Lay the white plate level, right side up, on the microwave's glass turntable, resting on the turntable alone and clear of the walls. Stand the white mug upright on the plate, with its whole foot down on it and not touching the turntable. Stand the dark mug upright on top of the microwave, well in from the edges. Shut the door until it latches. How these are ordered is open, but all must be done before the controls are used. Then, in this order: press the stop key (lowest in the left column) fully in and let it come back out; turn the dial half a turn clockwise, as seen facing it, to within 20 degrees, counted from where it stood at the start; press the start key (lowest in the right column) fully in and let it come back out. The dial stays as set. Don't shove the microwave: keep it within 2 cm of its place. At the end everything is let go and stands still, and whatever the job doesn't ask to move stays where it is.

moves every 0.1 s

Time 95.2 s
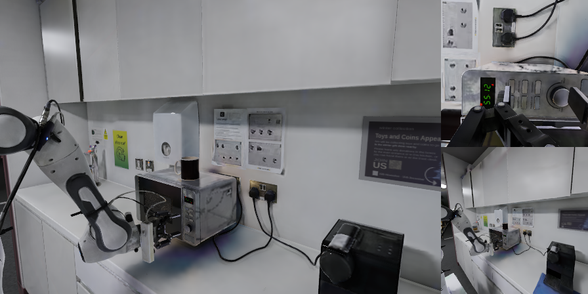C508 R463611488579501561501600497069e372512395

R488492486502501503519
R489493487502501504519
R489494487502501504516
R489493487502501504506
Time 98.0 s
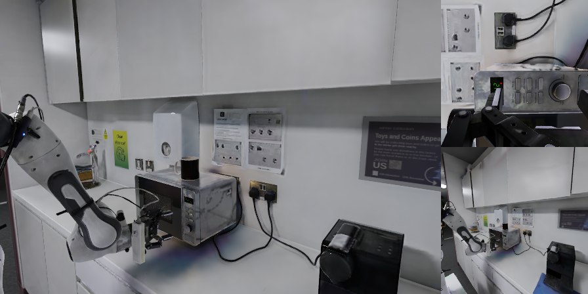C508 R458608482579503561497600499088e363510389

R501499502
R501499502
hold
hold
hold
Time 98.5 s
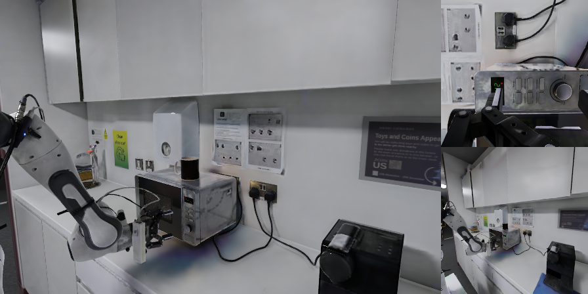C508 R458608482579502561497600499088e363510389

hold
hold
hold
hold
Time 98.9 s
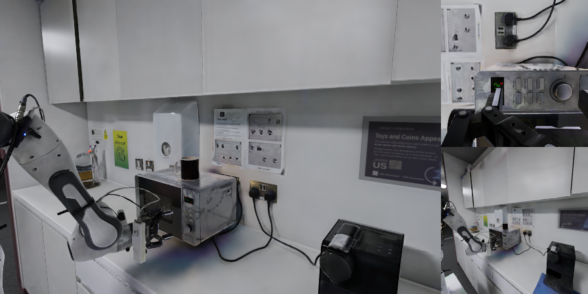C508 R458608482579503561497600499088e363510389

hold
hold
hold
hold
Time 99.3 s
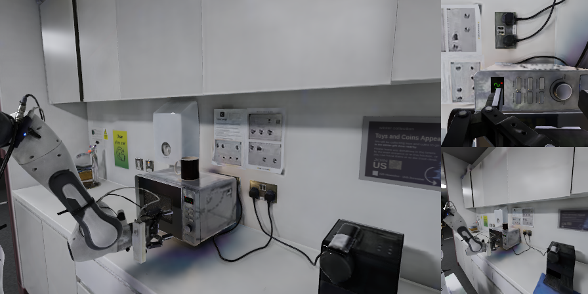C508 R458608482579502561497600499088e363510389

hold
hold
hold
hold
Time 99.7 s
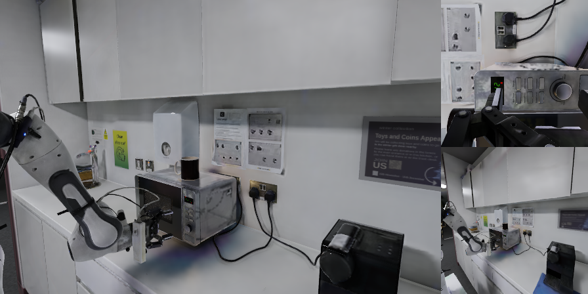C508 R458608482579502561498600499088e363510389

done
